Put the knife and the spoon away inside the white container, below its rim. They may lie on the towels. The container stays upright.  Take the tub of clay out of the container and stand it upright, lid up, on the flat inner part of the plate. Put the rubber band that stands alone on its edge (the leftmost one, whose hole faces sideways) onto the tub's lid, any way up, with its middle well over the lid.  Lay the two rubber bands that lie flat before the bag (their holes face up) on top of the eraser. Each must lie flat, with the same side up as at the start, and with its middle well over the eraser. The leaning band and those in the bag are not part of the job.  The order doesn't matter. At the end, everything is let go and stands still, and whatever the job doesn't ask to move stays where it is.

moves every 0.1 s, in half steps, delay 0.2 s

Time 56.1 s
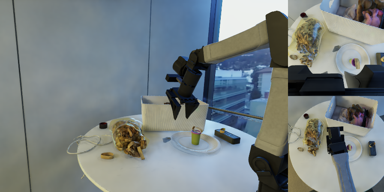C509 R537549411478587544590500545058

R336496438497418495500
R335500440497416497500
R340520445497412497500
R345536448497410497500
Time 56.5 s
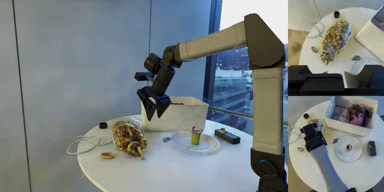C509 R508549403464588531565499576058

R367558455497412497500
R385570463497416497500
R417568471498430499500
R431558480500442502500
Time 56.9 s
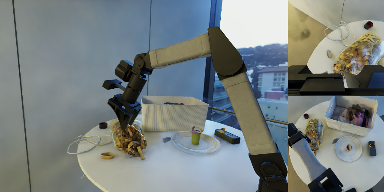C509 R483559397458590513528499596058

R451534485501458504500
R456516490502470508500
R464494495503480512500
R472484497503486512500
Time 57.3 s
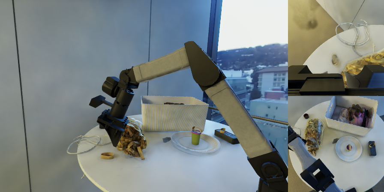C509 R476572394461592501504501600058

R476480496500490510500
R480482495500490508500
R482482494500492508500
R482484494500492508500
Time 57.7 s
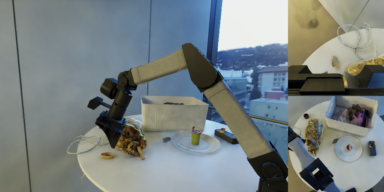C509 R474573394460592500500500600058

R486486493500494506500
R488488495499496504500
R493490496
R498496499
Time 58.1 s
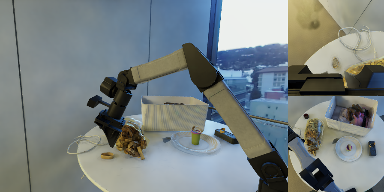C509 R473572394458591499498500600058

R504502499
R504504499
R504502499
R504502499
R504504499
R504502499
R504502501
R504502499
R504502499
R504502499
R504502501
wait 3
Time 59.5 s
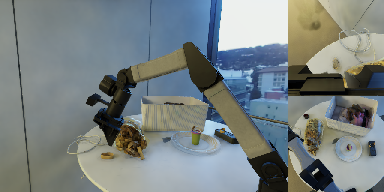C509 R471570393456590498497500600058

R496516501502500500492
R490532500500502500492
R484550500
R477564500500504500505
R479566497
R479556497
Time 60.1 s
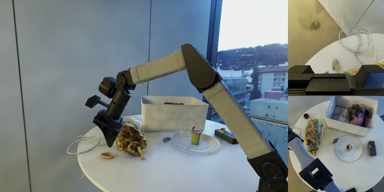C509 R470573394456590498497500600051

R482542501503504503500
R483532504505504505500
R485522506505504503500
R489518505
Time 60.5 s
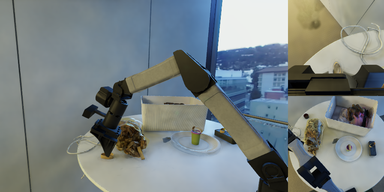C509 R469581392458591497497502600051

R491514504
R493508504
R491504504
R491504504
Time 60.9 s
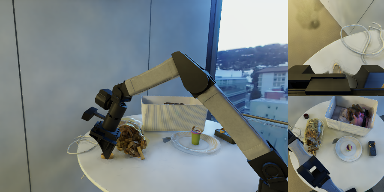C509 R468583393458591498498501600051

R493504504503502503460
R496504501500502502460
R500504500500500500470
R503506497500500498484
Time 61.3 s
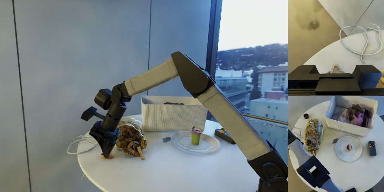C509 R467583393457590500498500600038

R505506497500500498484
R505506497498500499484
R507482496
R509460496498502499490
R532420494498516499490
R553380491498530499490
R592344496500550502490
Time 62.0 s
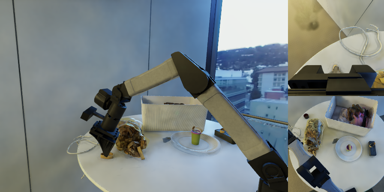C509 R467583393456590500500500600025

R619322505503566505490
R648342523504574507490
R667374543503580505490
R684422559500578500490
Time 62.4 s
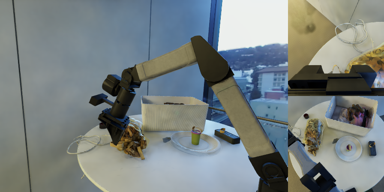C509 R479566390458590508520501598025

R688448560497576497490
R686462559498570499490
R681462558500564500490
R679464556503560503490
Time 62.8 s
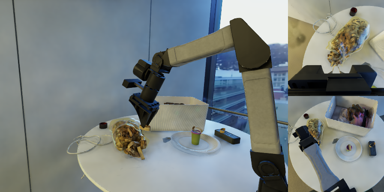C509 R507555400464590524557501582025

R676466559505558503490
R673474558505556503490
R671478556504554501490
R670486554504552501490
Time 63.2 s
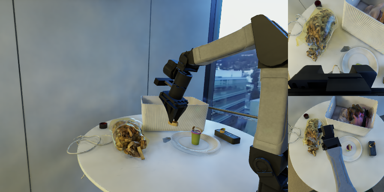C509 R536553411475591534582501557025

R668490555504550501490
R666496555506548500490
R662504560506546500490
R659518567506544500490
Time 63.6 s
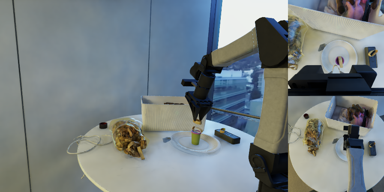C509 R561554420487591539595501530025

R657526574506544500490
R648524578512542499490
R640520582516540498490
R613522573518532498490
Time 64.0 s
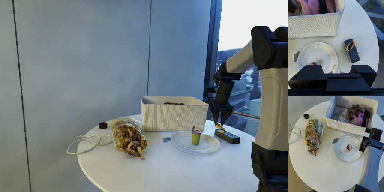C509 R592562428501593537600500497025

R593528565516526498490
R559526547514516497490
R536522538514510497490
R522510532514506497490
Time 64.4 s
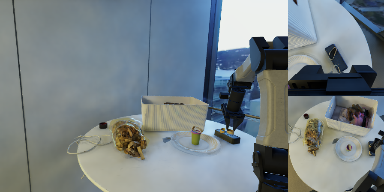C509 R608570435507592538598500480025

R516508523512504497490
R510504516508502498490
R508500508
R508496508
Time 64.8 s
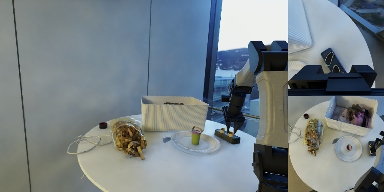C509 R611575438509591541597500477025

R507496504
R507496504
R507496502
R507496502
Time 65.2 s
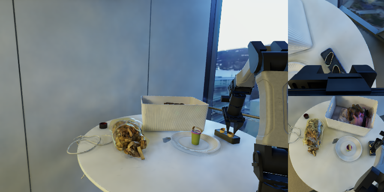C509 R612575439510590542597500477025

R506496500
R506496500
R504496501
hold
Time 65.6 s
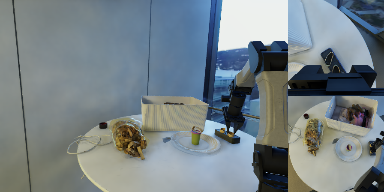C509 R612575439510590542597500477025

hold
hold
R500496500500500500516
R500496500500500500516
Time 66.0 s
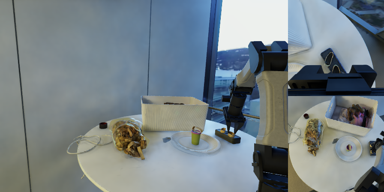C509 R612575439510590542597500476025

R500496500500500500515
R500496500
R495476487
R491458471
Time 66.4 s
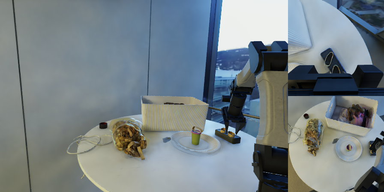C509 R612575439510590542597500476041

R481430439500500500532
R474404412502500500532
R471404400502500500522
R471418402
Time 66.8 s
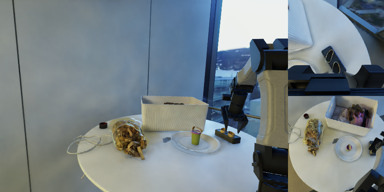C509 R611571435510590542597500476062

R476450420
R479476431492500502500
R483494451490500502500
R489500464492500502500
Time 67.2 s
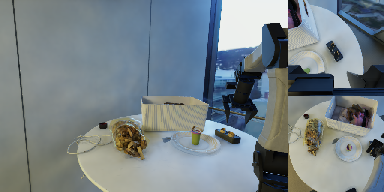C509 R608557425511588546597500476074

R492498477
R494498483
R494496485
R494496485
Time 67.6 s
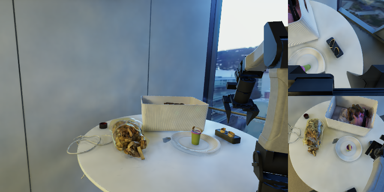C509 R607557421510590543597500476074

R497496486
R498496492
hold
hold
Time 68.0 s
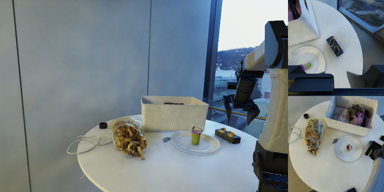C509 R607556419510590543597500476074

hold
hold
hold
hold
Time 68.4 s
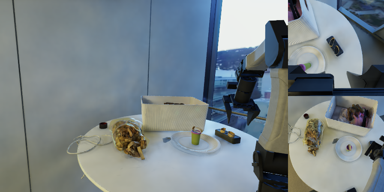C509 R607556419510590543597500476074

hold
hold
hold
hold
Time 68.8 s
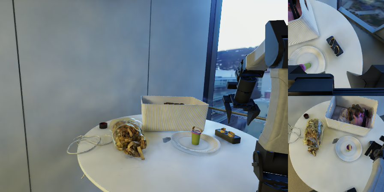C509 R607556419511590543597500476074

hold
hold
hold
hold
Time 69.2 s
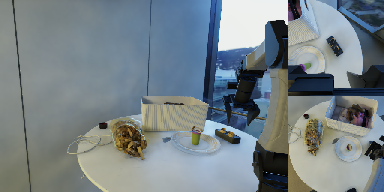C509 R607556419511590543597500476074

done
